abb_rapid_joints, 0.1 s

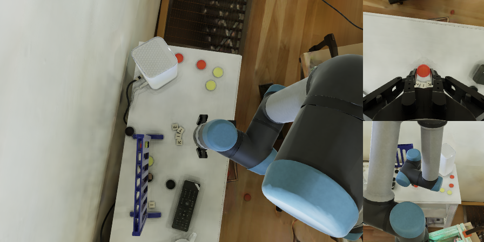R joints -219 -57 146 -186 -87 153, 380 -114 48, 12 -2 -99, 20 98 0, 29. Camera 440 -107 1088, -1 -6 -100, -98 18 0
MoveAbsJ [-218.7,-56.6,145.7,-185.5,-86.6,152.9], vmax, fine, tool0;
g_MoveTo 29.4;

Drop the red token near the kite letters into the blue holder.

MoveAbsJ [-215.7,-59.1,151.3,-204.1,-80.8,157.9], vmax, fine, tool0;
g_MoveTo 0.0;
